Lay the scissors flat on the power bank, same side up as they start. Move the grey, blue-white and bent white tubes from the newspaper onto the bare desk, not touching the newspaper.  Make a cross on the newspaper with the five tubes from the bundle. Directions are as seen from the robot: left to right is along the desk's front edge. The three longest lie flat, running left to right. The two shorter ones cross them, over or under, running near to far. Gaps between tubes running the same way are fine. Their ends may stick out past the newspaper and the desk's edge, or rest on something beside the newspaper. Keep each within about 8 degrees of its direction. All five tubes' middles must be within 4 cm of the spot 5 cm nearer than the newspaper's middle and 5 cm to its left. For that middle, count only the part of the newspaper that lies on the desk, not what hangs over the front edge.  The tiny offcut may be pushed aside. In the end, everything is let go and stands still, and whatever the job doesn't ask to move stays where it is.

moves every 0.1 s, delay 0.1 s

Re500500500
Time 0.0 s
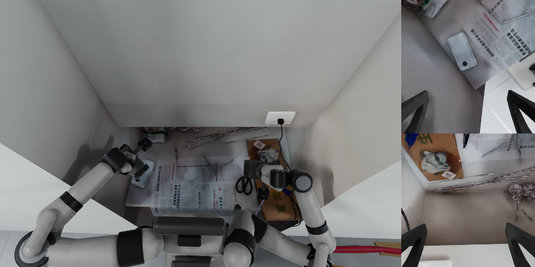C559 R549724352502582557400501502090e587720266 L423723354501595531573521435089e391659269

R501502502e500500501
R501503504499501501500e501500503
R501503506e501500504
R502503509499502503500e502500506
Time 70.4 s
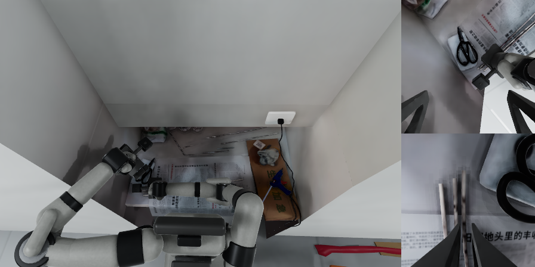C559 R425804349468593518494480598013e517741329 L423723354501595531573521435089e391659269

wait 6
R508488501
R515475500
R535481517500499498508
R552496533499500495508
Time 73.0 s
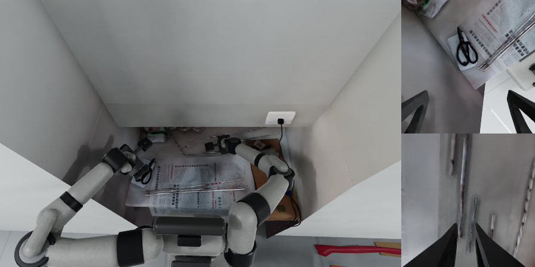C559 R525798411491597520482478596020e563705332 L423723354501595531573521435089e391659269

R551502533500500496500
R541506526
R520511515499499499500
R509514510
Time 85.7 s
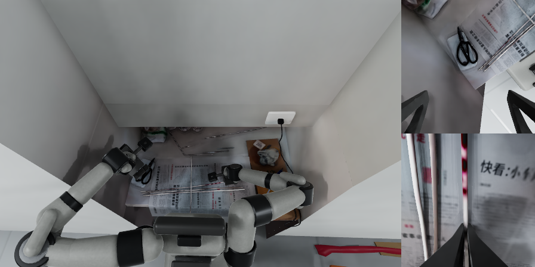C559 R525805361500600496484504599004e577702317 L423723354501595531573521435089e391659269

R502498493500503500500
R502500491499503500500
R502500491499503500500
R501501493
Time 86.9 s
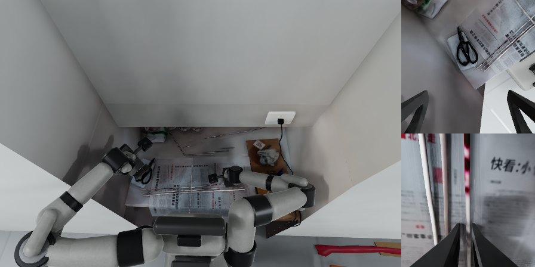C559 R526805358499600496489504599013e578701316 L423723354501595531573521435089e391659269

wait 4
R499487506
R499474511501500500500
R497478537505498502507
R496490558508497503507
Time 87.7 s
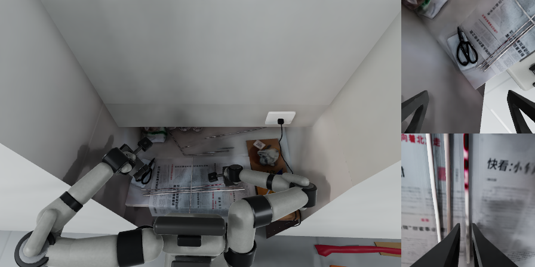C559 R525799362498600497488503599015e577700317 L423723354501595531573521435089e391659269

R496497568508498503505
R490499563507496504500
R489500562507496504500
R490501562507496504500
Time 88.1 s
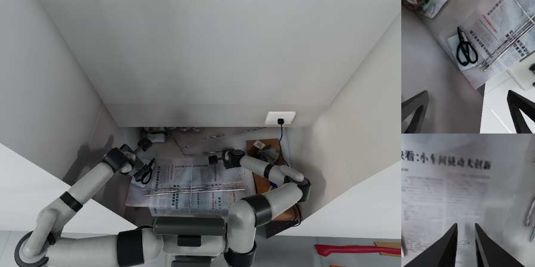C559 R524798389493599509485491598019e572703323 L423723354501595531573521435089e391659269

R489500562507496504500
R489500562507496504500
R489500561506496504500
R488501560506496504500
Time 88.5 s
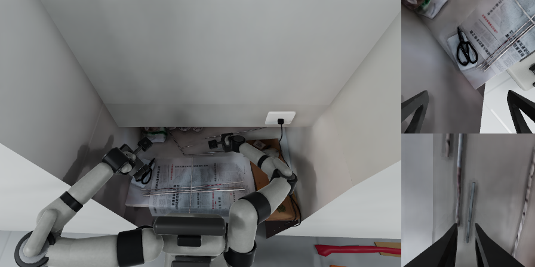C559 R523797415488597519482479596019e563710331 L423723354501595531573521435089e391659269

R488503548505497503500
R487505536503497503500
R488510520501498502500
R491511511
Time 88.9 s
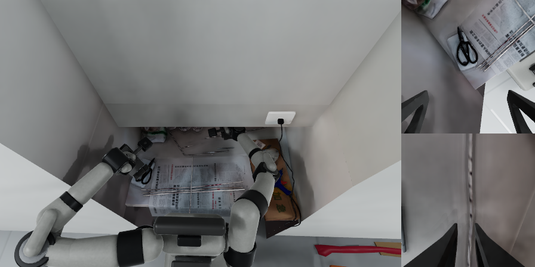C559 R521798431484596525480472594019e552714338 L423723354501595531573521435089e391659269

R493508504
R497504501
hold
hold
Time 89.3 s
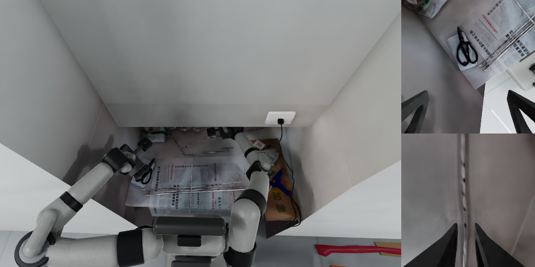C559 R520801432484596524480473594019e547716340 L423723354501595531573521435089e391659269

hold
R499502502
R498505502
R497507502
R497508501
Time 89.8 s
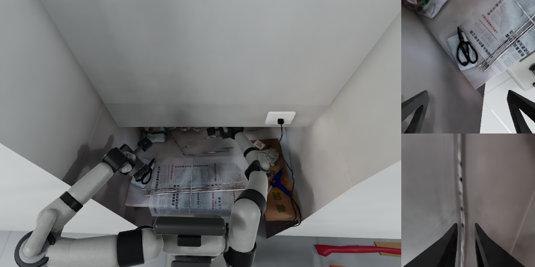C559 R519802433484596524480473594019e546717340 L423723354501595531573521435089e391659269

R497507501
R497507501
R497506501
R498504501
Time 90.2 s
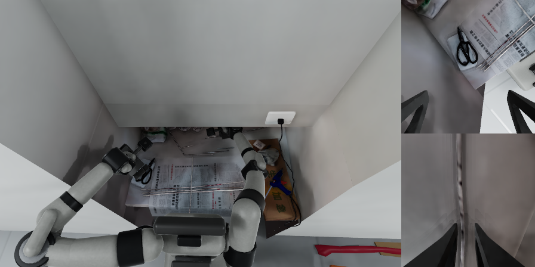C559 R519804434484596524480473594019e543718341 L423723354501595531573521435089e391659269

R498503500
R499503500
R500504499501500500495
R500504499500500500495
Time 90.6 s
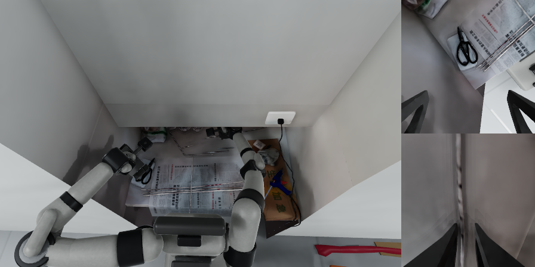C559 R518805434484596524480473594019e542718342 L423723354501595531573521435089e391659269

R501504499500500500495
R500505498500500500495
R499503499500500500495
R500503499500500500495
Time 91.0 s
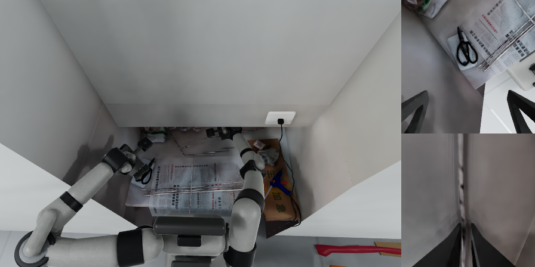C559 R519806434484596525480472594008e542719342 L423723354501595531573521435089e391659269

R500503499500500500495
R500502499
R501502499
R501502499
R500502499
R500502498499500500507
R500502498
R500502499
R500498499
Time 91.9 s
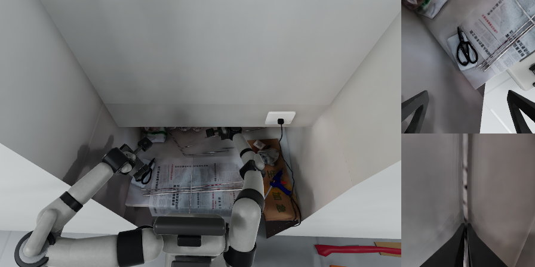C559 R518806434484595525480472594004e542719341 L423723354501595531573521435089e391659269

R500494498
R500482498
R502471500500499500500
R496471481500491498500
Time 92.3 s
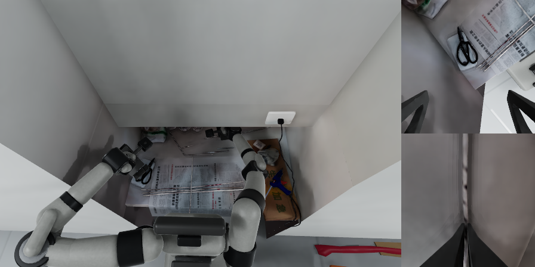C559 R517803432482596523479473594004e547717339 L423723354501595531573521435089e391659269

R491477461500484496500
R486490442497480496500
R489495440497480495500
R490494441498479495500
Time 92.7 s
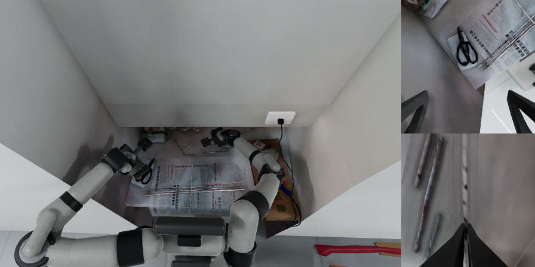C559 R509799411482597515453478585004e559710334 L423723354501595531573521435089e391659269

R485491442498478496500
R482492441498478496500
R483493441499478495500
R483494440499477496500
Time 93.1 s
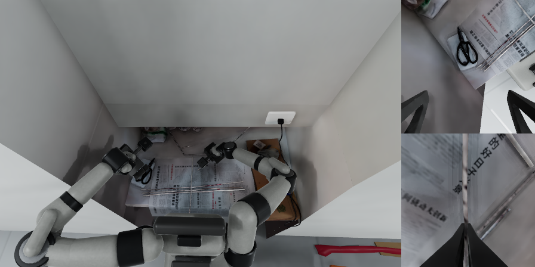C559 R501798385484599505428484568004e566704329 L423723354501595531573521435089e391659269

R483494441498477496500e508490492
R483494441498477495500e505493495
R482496439498477495500
R482497436497477495500
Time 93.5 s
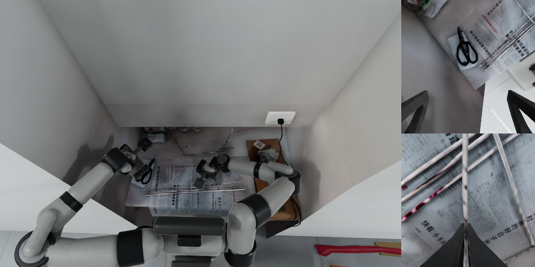C559 R492798359489599496409491541004e567701327 L423723354501595531573521435089e391659269

R481495440498477496500
R478494440498476496500
R478496438498476496500
R484502457499483497500
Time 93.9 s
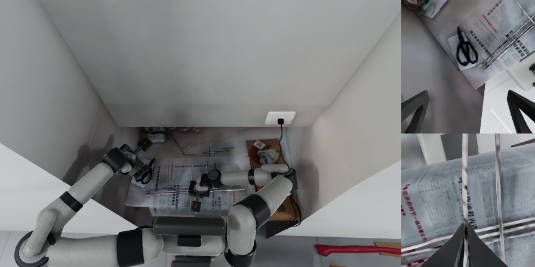C559 R486798336496599490401497515004e565701328 L423723354501595531573521435089e391659269

R490509476500490498500
R497514494501496499500
R501515499
R501508500
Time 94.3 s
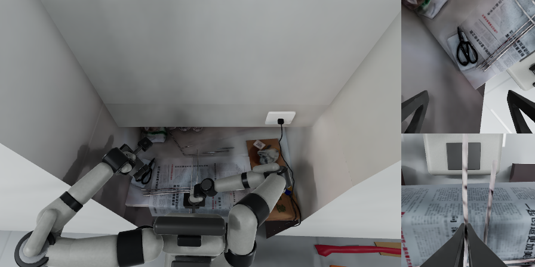C559 R482802327499599489400500502004e560705331 L423723354501595531573521435089e391659269

hold
R500499500501499500514
R500498500501499500510
R500499500501500500506
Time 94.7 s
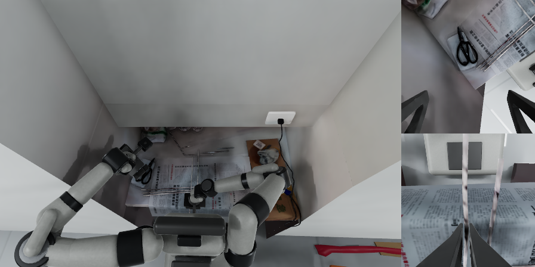C559 R482803326500599489400500502014e560706331 L423723354501595531573521435089e391659269

hold
hold
hold
hold
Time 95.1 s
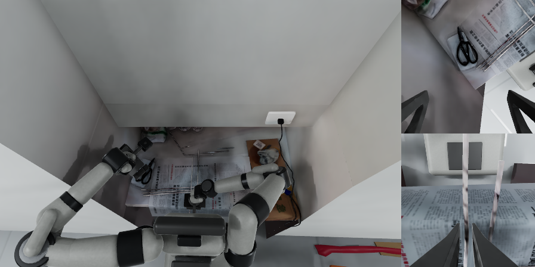C559 R482803326500599489400500502014e560705331 L423723354501595531573521435089e391659269

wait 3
R500486501
R501473501
R512460504500500499540
R524455511500501498540
R529460514500501499534
